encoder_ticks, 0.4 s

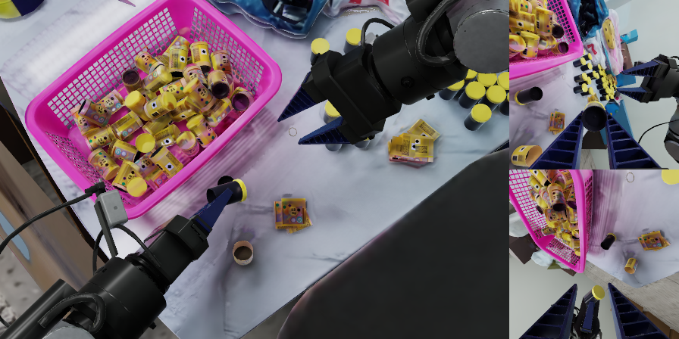R joints -7 -39 -8 -118 -74 81 -5, 353 -186 197, 36 56 -75, -81 -20 -55, 42. L joints -18 36 -35 -100 101 35 97, 342 -52 173, 29 -92 -26, -29 -35 89, 28. Camera 143 43 899, 26 -20 -94, -61 -79 0
1969,1608,1952,705,1207,2971,1987,42,1845,2453,1650,915,3198,2444,3150,28

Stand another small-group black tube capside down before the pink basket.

1847,1518,2047,802,1343,2994,1870,43,1704,2479,1512,831,2713,2468,2725,17
